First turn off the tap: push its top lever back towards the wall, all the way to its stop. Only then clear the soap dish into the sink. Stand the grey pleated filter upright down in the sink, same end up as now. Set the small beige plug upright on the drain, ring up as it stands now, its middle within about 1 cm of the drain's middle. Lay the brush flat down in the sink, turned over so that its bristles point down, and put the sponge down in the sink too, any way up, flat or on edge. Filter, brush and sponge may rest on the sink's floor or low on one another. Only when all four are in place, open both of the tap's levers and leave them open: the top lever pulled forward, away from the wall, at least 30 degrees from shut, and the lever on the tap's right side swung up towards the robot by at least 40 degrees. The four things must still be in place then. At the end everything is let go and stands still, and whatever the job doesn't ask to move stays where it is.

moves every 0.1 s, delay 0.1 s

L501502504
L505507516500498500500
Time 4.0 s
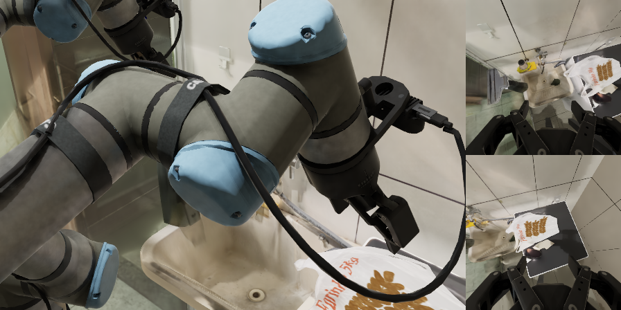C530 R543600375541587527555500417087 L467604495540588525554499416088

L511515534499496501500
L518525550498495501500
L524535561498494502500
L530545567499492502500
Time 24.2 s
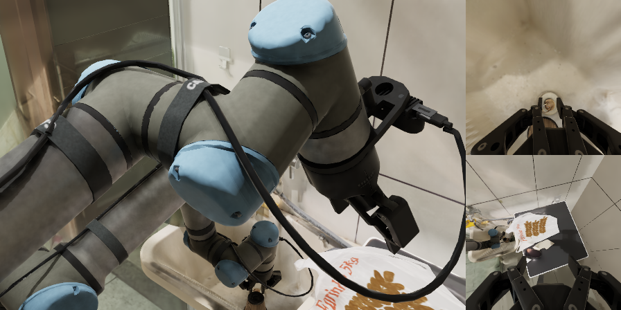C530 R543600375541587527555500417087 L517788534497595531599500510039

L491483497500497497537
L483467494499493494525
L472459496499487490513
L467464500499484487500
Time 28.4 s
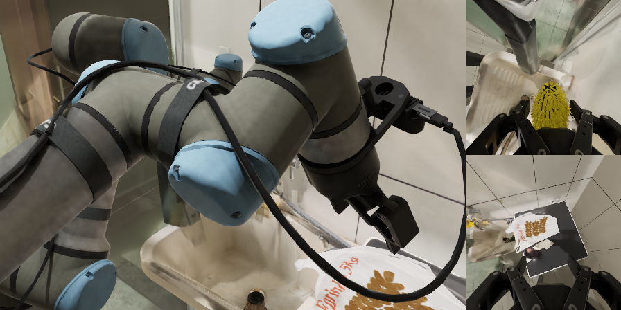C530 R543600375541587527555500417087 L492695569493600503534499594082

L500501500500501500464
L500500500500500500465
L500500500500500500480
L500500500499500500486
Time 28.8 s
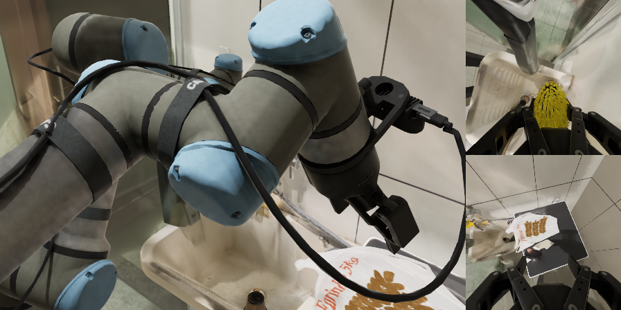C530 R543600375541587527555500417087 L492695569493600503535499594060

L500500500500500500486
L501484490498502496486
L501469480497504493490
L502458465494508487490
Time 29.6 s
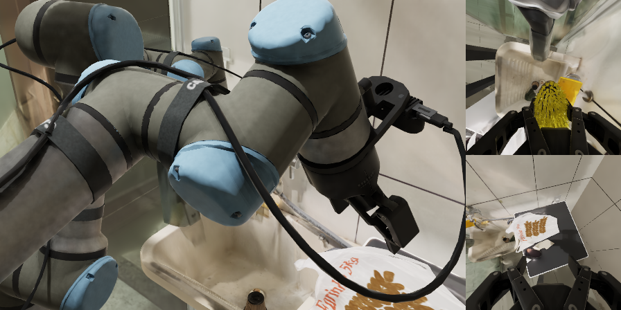C530 R543600375541587527555500417087 L493678551515599493546500589060

L502460452493510483490
L504462454492510482490
L505463456492509482490
L508465459491508483490
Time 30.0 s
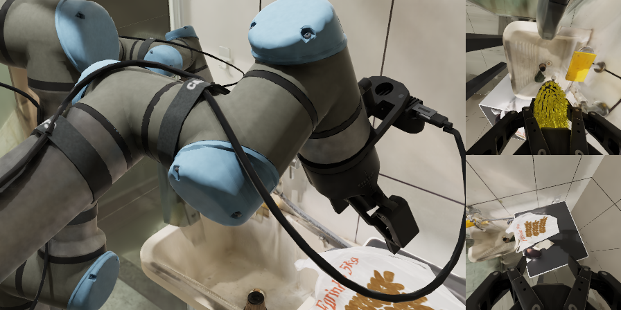C530 R543600375541587527555500417087 L494664534534592480557497582060

L509466461491508483490
L511468464490508483490
L511470466490508483490
L513471467490507483490
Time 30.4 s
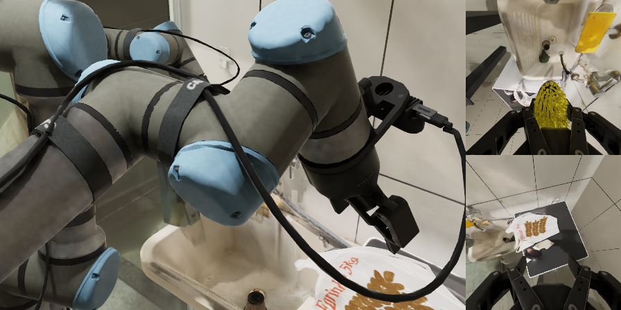C530 R543600375541587527555500417087 L497653521548581467563494577060

L514471469490507483490
L514470469490507483490
L513471469490508483490
L513471469490507483490
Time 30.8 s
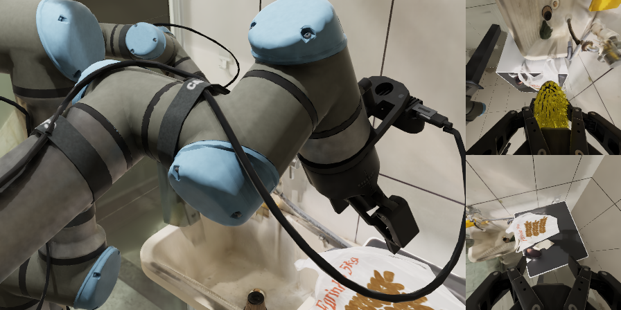C530 R543600375541587527555500417087 L503642507561561450569489572060

L514471469490507483490
L514471469490507483490
L514472469490508483490
L513472469490508483490
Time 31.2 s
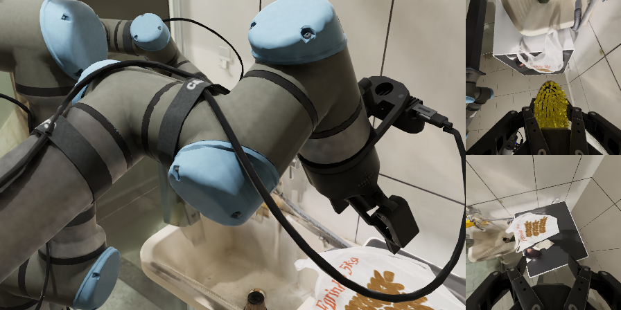C530 R543600375541587527555500417087 L507632495567539437573483567060

L513472469490508484490
L513472469490507484490
L514472469489507483490
L509482481493504489490
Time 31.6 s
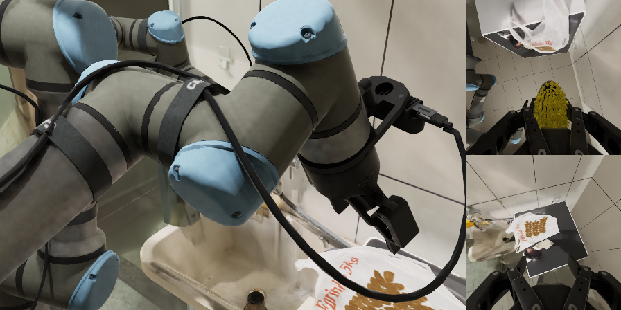C530 R543600375541587527555500417087 L511623485566519428575477562060

L504492493498502495490
hold
hold
hold
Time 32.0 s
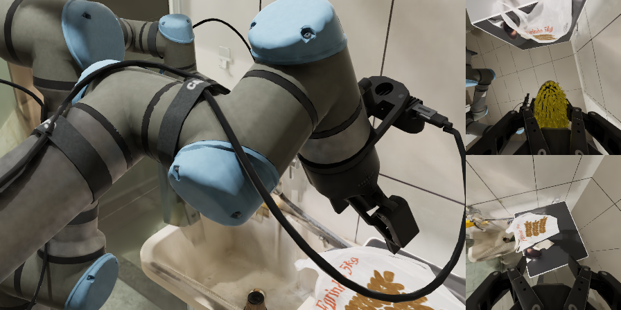C530 R543600375541587527555500417087 L514619480565508424575474561060

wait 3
R500500505501498500500
R501501519502494501500
R501503540504487502500
R501505561506481503500
R499505578509474502500
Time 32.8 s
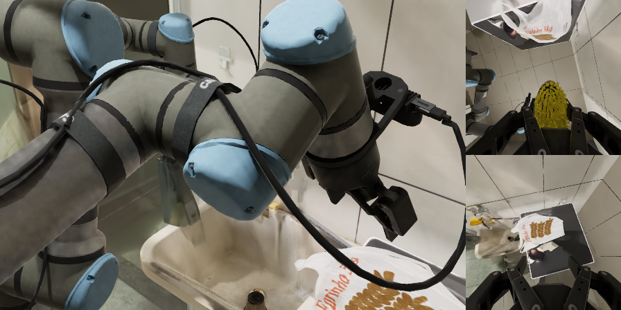C530 R543600384536587534564504423087 L514618480565508424575473561060

R496505590512469501500
R493505598515465500500
R489505601517462499500
R485504600519460496500
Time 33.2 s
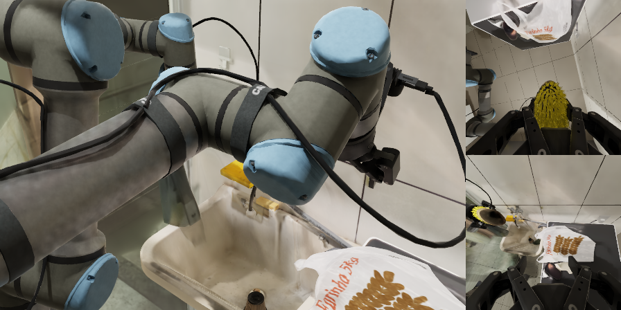C530 R541602418516579559588515456087 L514618480565508424575473561060

R480504595522459494500
R475504586524460492500
R473505574525461491500
R471506561526464490500
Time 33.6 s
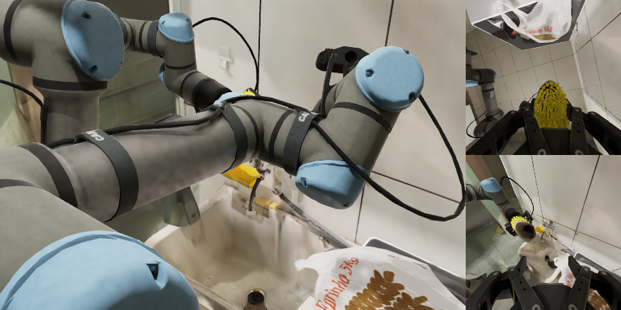C530 R533604452485559579599512510087 L514618480565508424575473561060

R471508548526467490500
R472509535525471491500
R475510524523475492500
R479509516520480493500
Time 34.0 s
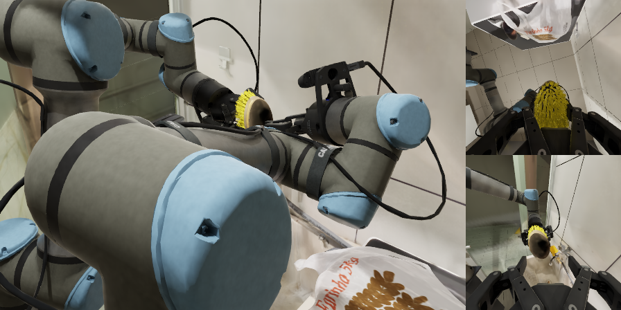C530 R524606468459538583588493547087 L514618480565508424575473561060

R484507509515486494500
R490505505509492496500
R496502502504496499500
hold
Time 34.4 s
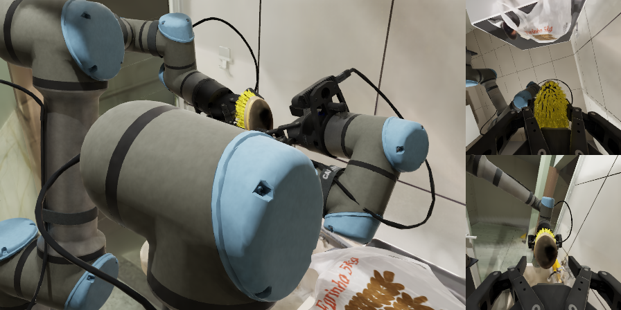C530 R517609472445525579575475561087 L514618480565508424575473561060

hold
hold
hold
R493503511
R479508530
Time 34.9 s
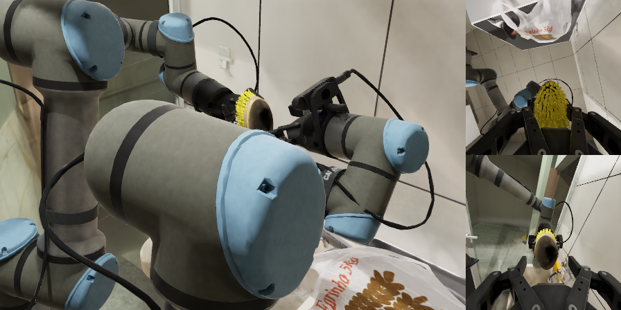C530 R517609472444524579575475561087 L514618480565508424575473561060

R472510538
R481507525
R494502507
hold
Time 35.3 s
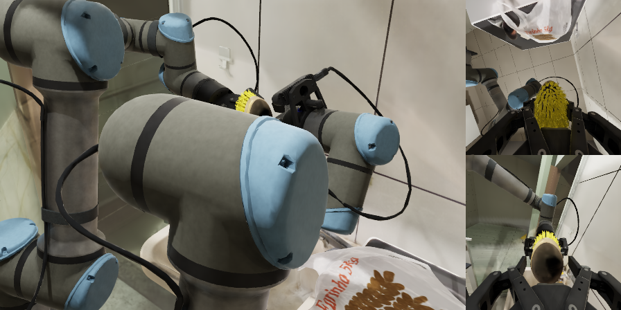C530 R510612482444524579575475561087 L514618480565508424575473561060

hold
hold
R500499500500500500460
R500499500500500500460
R500499500500500500460
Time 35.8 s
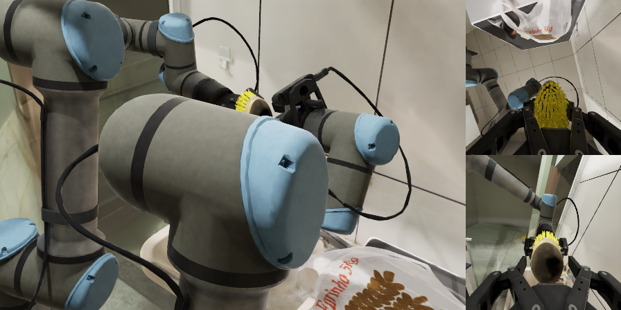C530 R510612482444524579575475561079 L514618480565508424575473561060

R500499500500500500472
R500499500500500500482
R500499500500500500482
R500499500500500500482
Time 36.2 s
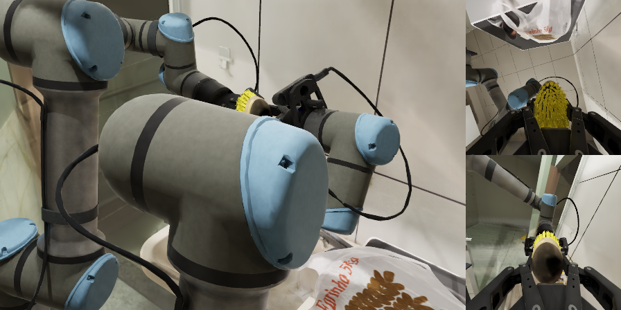C530 R510612482444524579575475561060 L514618481565508424575473561060

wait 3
L500500499500500500524
L500500499500500500524
L500500499500500500524
L500500500499500500515
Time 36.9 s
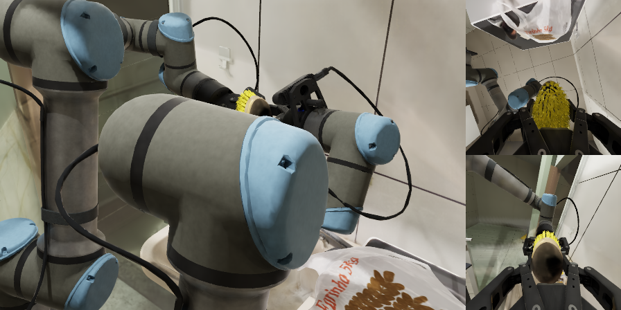C530 R510612482444524579575475561060 L514618480565508424575473561075

L487485511
L474471521
L478475519
L491490507
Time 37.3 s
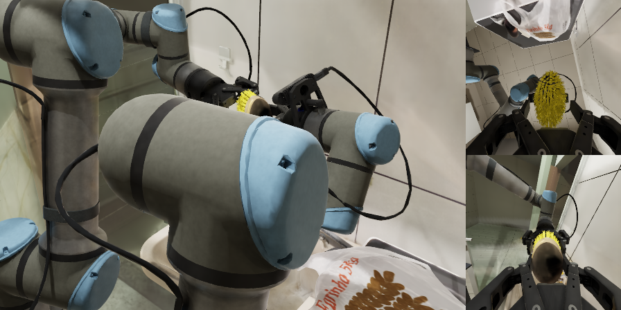C530 R510611482444524579575475561060 L510613484565507424575474561084

hold
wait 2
L500501501501500501500
L499505501502501502500
L497512501502503503500
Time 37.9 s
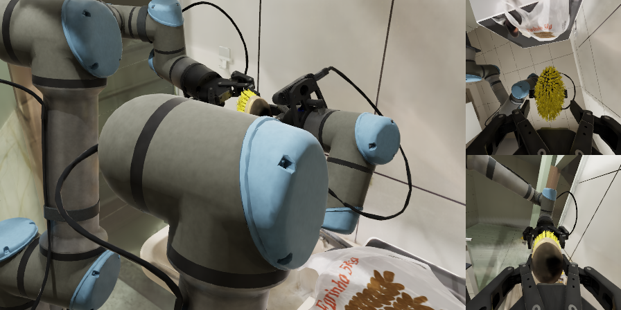C530 R510611482444524579575475561060 L507611485565508424575474561084

L495520502503505505500
L493527504505507507500
L492533506507508509500
L491539509508508510500
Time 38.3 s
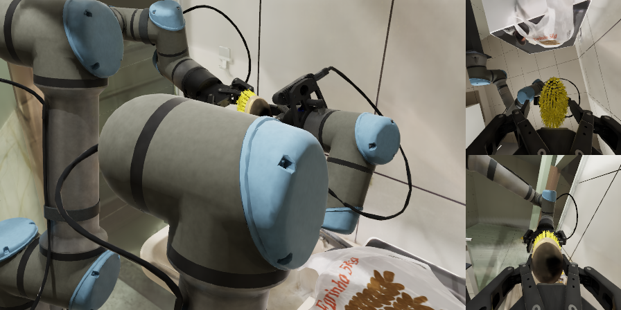C530 R510611482444524579575475561060 L505619487559517421580476554084

L491545513509508512500
L490550517511507514500
L490553522513506516500
L490556528515505518500
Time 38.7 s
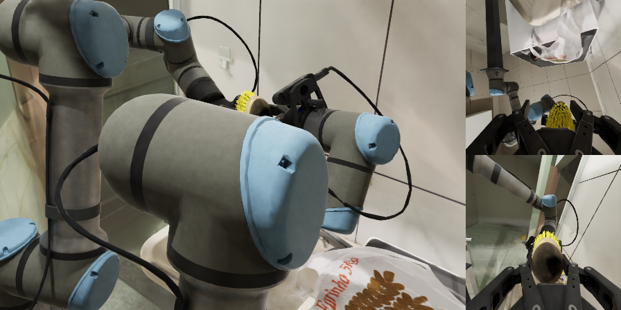C530 R510611482444524579575475561060 L502635492547536419588483543084

L490557534516503519500
L491558541518501520500
L492555547520498519500
L494553552521496519500
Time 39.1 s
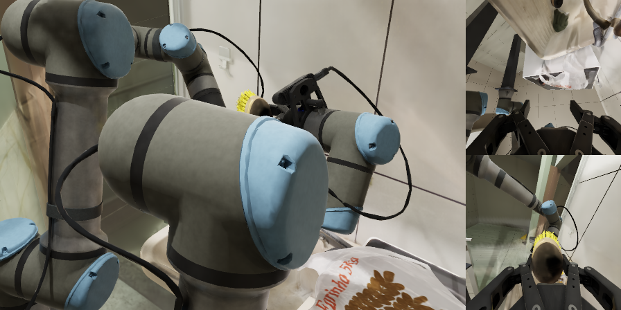C530 R510611482444524579575475561060 L498656505532563429592496538084

L495549556522493518500
L497544559522491517500
L498537561523489515500
L499531561522487514500
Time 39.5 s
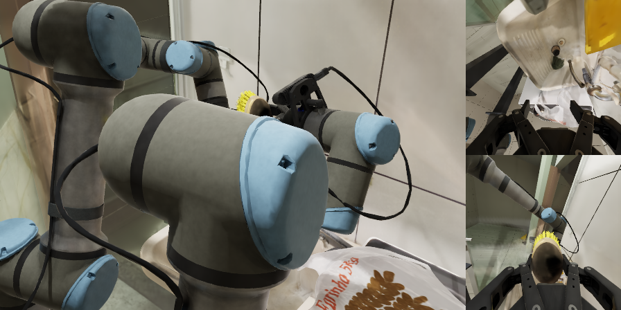C530 R510611482444524579575475561060 L497673526521586453588505547084

L500525560522486512500
L501519558521485509500
L502513555521485507500
L502509549518485505500
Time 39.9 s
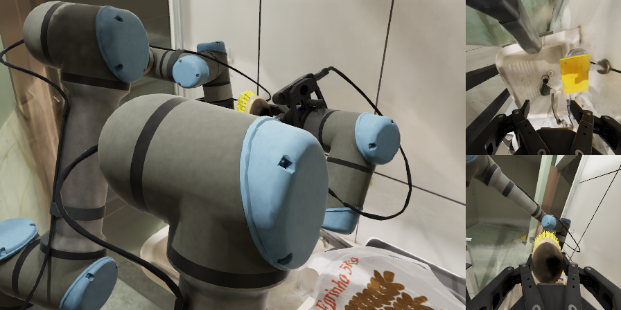C530 R510611482444524579575475561060 L497681546514597479579502561084

L502505542516487504500
L501502536514488503500
L501500529512490502500
L501501520508493501500
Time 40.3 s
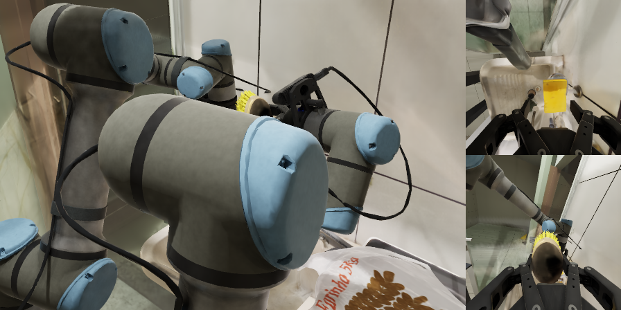C530 R510611482444524579575475561060 L497683563510599503568491573084

L501501512505496500500
L500501505
L500501502
L500501500
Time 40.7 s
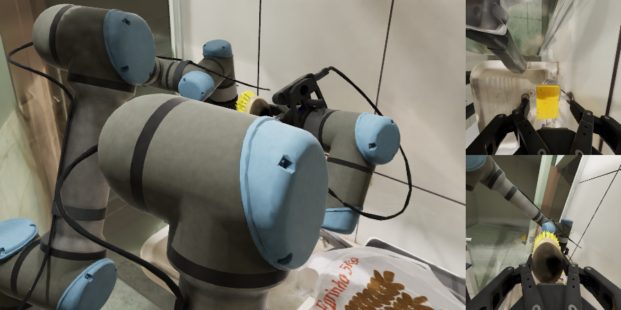C530 R510611482444524579575475561060 L497683568509599512562485577084

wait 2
R501507505500501498490
R505529518497502494490
R510561534493502489490
R514594545489501483490
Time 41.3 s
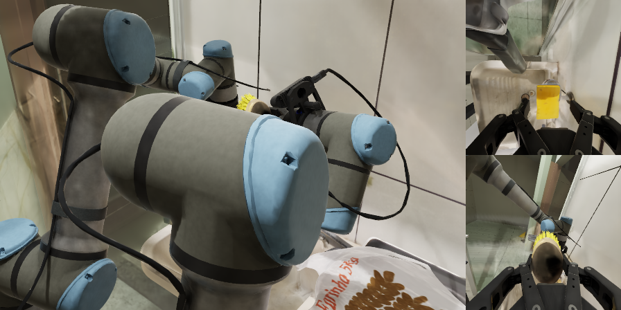C530 R511617486446528579575472560060 L497683568509599512562485577084

R513620547486499478490
R510639543483496474490
R507648533481493472490
R504648519480489471490
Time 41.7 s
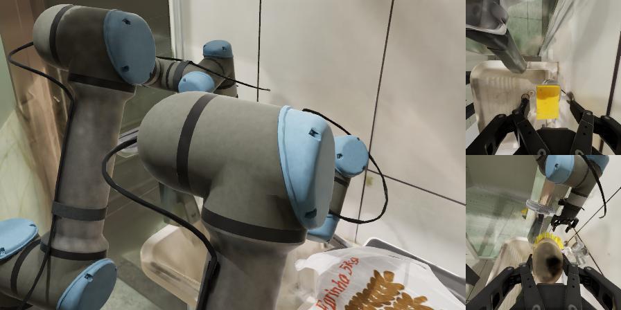C530 R515661502457556571564464568060 L497683568509599512562485577084

R501637506480486472490
R499618496481485476490
R499591492485487482490
R499558492490491489490
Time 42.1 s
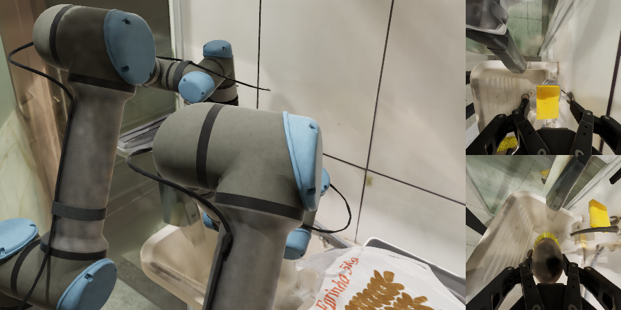C530 R516708505471583548538465585060 L497683568509599512562485577084

R499526496496496495490
R500508498
R500503499
R500503498
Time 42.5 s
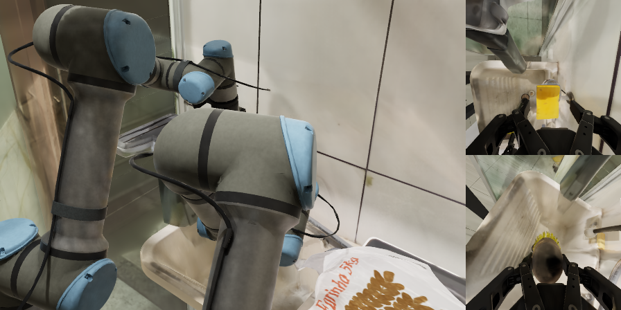C530 R516718504475587541531467589060 L497683568509599512562485577084

R499503499
R500503499
R500502499
hold
hold
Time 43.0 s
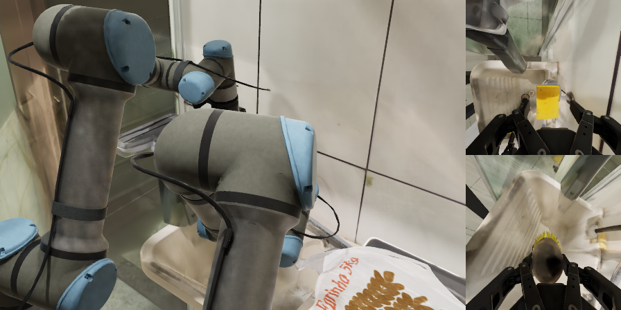C530 R516719503475588541531467589060 L497683568509599512562485577084

hold
R503507504499498498490
R512528515497494491490
R523557529494488483490
R531583538492481476490
R535599539489476472490
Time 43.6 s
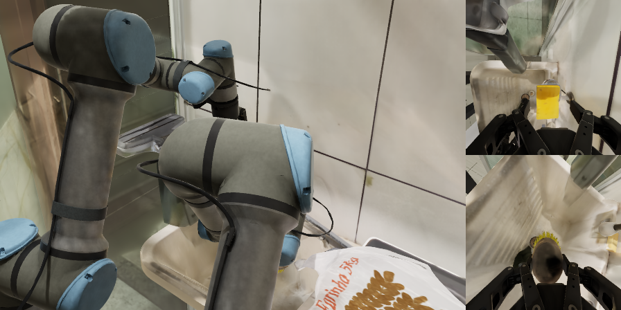C530 R522732510484592535517468593060 L497683568509599512562485577084

R536607535486473470490
R533605527485473471490
R527593517485475474490
R520573509487480480490
